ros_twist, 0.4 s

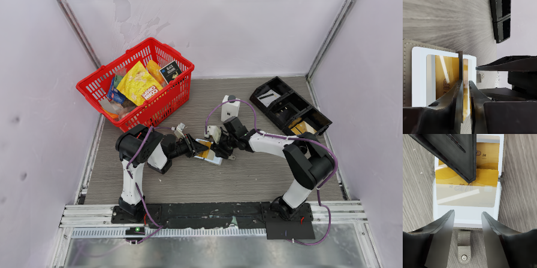R 271 -41 34, 20 63 -75, 96 -29 2, 40. L 293 21 25, 49 -83 -26, -10 -35 93, 8. Camera -171 10 952, 50 2 -86, -1 -100 -3

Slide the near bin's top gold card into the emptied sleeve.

right_twist: {linear: {x: 0.001, y: 0.000, z: 0.000}, angular: {x: 0.00, y: 0.00, z: 0.00}}
right_gripper: {position: 0.040}
left_twist: {linear: {x: 0.007, y: 0.025, z: 0.007}, angular: {x: 0.06, y: 0.02, z: -0.05}}
left_gripper: {position: 0.009}
